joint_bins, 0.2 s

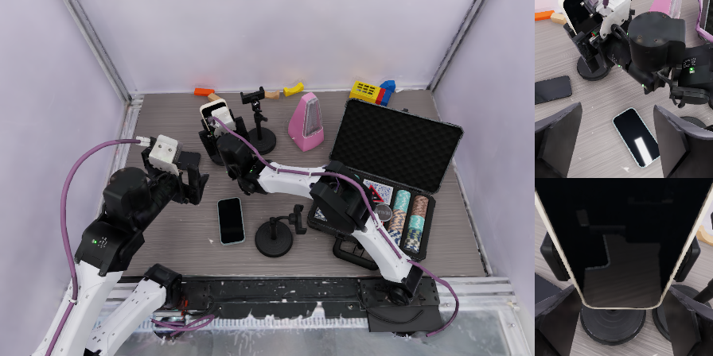R joints 55 134 100 26 36 -1, 447 170 162, 93 33 -13, 35 -93 9, 75. L joints -25 35 54 -36 -1 0, 218 207 320, 87 -39 -28, -41 -91 1, 69. Camera -175 18 965, 50 2 -87, -1 -100 -3

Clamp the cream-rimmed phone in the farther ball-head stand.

131 146 155 119 145 129 100 128 128 128 128 128 128 206
